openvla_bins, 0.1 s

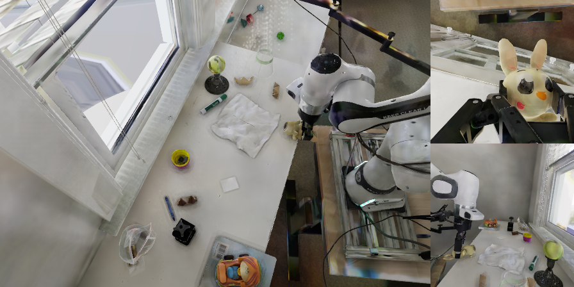R 308 -43 1028, 10 46 88, -11 89 -45, 49. Camera 915, 0 -45 -89

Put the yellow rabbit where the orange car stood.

128 129 126 126 128 128 27
